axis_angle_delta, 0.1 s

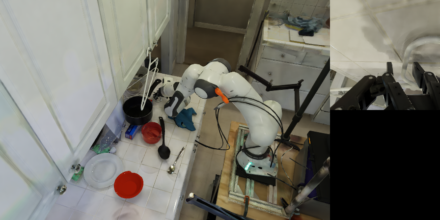R 674 -336 24, 58 -43 -70, 40 89 -22, 30. Camera 229 827 1214, 21 -64 -74, -95 -31 0

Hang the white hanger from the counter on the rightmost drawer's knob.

position: 0.0 0.0 0.0; rotation: 0.54 0.84 -0.08 0.1; gripper: 3.0
